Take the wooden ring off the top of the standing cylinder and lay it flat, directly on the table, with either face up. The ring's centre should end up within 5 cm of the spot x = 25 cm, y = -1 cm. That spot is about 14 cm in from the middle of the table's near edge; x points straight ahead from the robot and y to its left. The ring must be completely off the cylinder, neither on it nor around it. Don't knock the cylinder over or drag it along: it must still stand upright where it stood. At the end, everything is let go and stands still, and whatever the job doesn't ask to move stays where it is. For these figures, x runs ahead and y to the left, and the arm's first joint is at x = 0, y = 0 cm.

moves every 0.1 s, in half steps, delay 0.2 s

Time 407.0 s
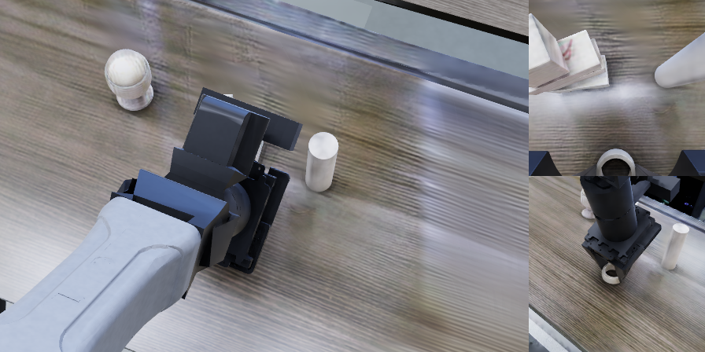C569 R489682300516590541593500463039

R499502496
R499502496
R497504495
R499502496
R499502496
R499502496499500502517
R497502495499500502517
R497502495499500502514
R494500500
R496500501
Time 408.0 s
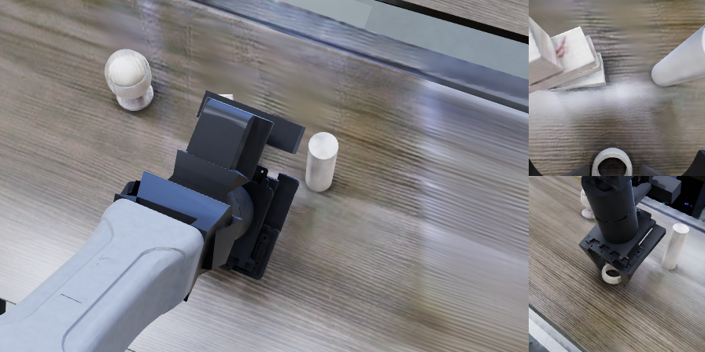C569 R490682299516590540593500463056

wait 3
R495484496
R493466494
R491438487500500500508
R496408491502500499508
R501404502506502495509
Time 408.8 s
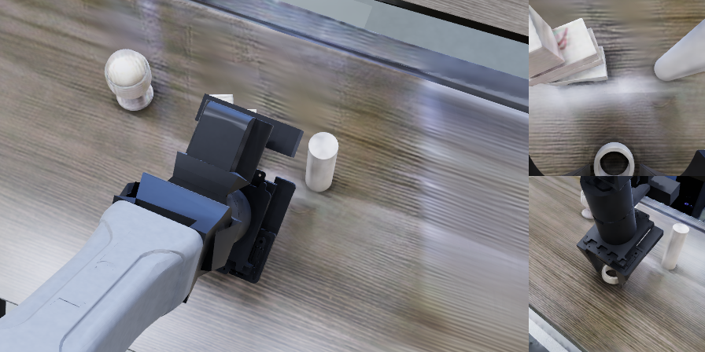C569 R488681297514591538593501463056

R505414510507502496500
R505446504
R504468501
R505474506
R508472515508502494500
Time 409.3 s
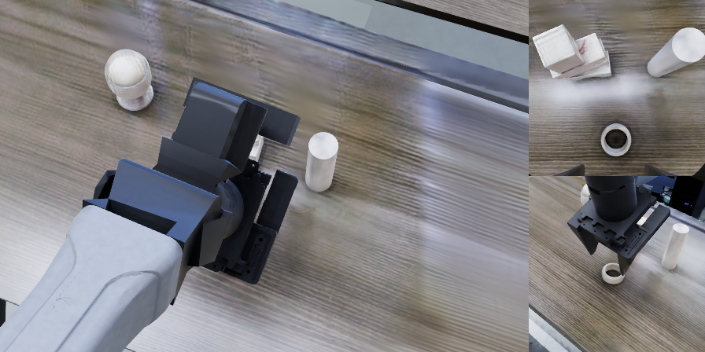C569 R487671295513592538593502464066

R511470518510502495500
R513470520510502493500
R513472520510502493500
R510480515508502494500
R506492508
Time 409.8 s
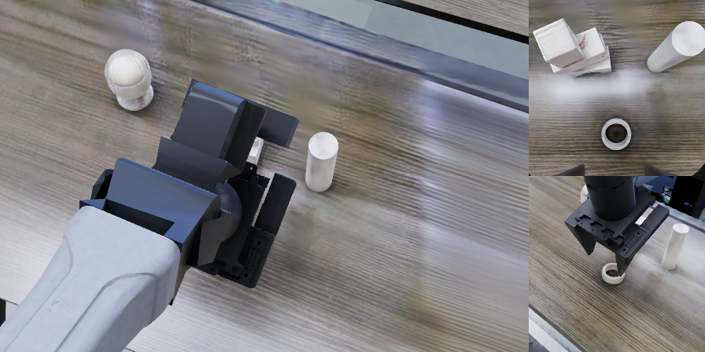C569 R487668295514591539593502463066

R503498503
R503500503
hold
hold
hold
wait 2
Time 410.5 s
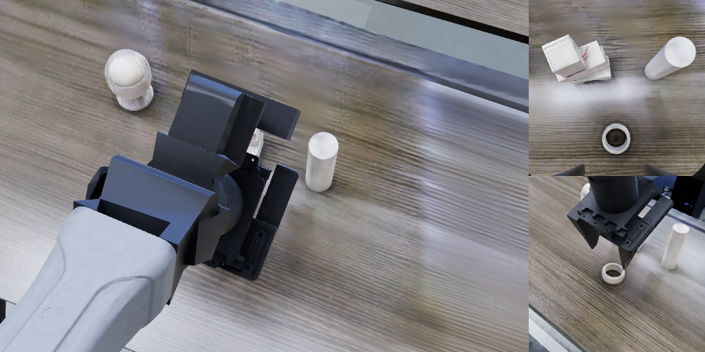C569 R487667296515591540593501463066

hold
hold
hold
hold
hold
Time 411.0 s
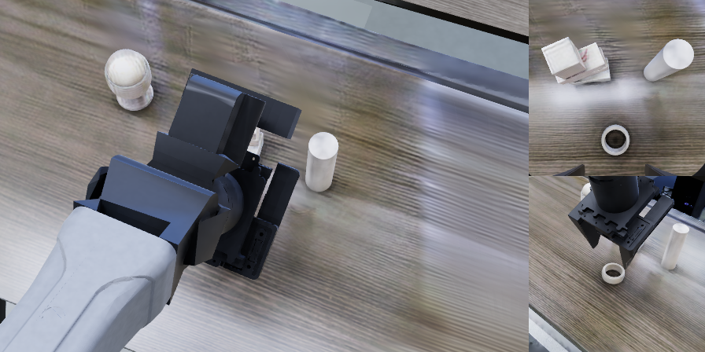C569 R488667296515590540593501463066

hold
hold
hold
hold
hold
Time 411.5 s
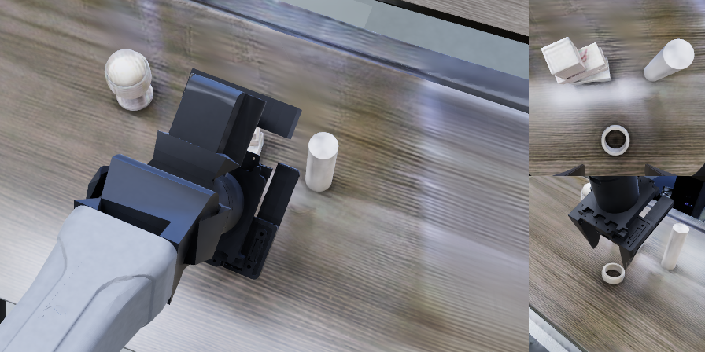C569 R488667296515590540593501463066

done
